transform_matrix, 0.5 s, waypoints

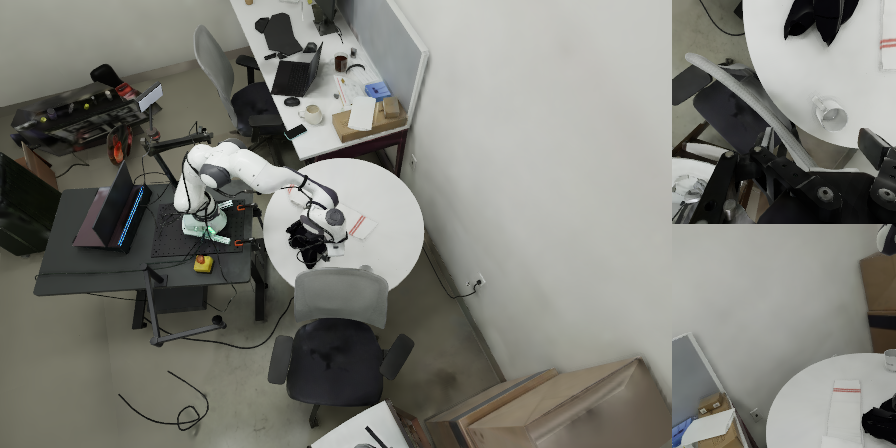R 609 -297 391, 0 1 -100, 70 71 0, 88. Camera 574 -957 1971, 3 45 -89, 100 -6 0
matrix: -0.712 0.702 -0.003 0.609 0.702 0.712 0.008 -0.297 0.008 0.004 -1.000 0.391; gripper: 0.088

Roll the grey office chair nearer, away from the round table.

matrix: -0.617 0.787 -0.006 0.632 0.787 0.617 0.008 -0.349 0.010 0.000 -1.000 0.388
